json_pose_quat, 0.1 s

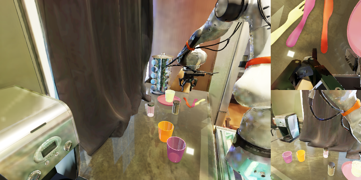R 289 -516 92, 0 -2 -100, 93 36 -1, 57. Camera 235 544 502, 40 -83 -38, -90 -43 -1
{"arm": {"position": [0.289, -0.516, 0.092], "rotation": [0.004, 0.565, 0.825, -0.007], "gripper": 0.057}}

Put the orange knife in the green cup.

{"arm": {"position": [0.291, -0.529, 0.042], "rotation": [-0.002, 0.567, 0.824, -0.001]}}
